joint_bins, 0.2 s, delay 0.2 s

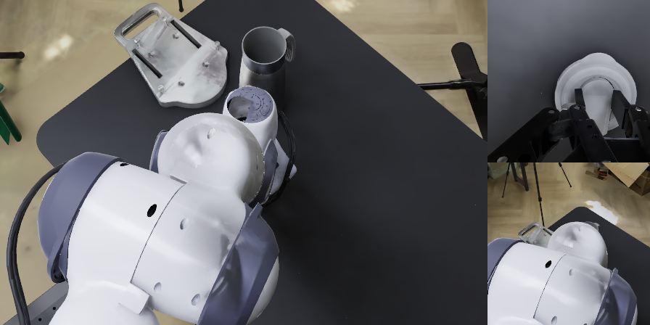R joints 19 37 8 -124 -11 160 77, 481 253 32, -1 0 -100, 68 74 -1, 34. Camera 199 -67 1169, 25 29 -92, 76 -65 0

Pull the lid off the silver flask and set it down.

128 128 128 128 128 128 128 0
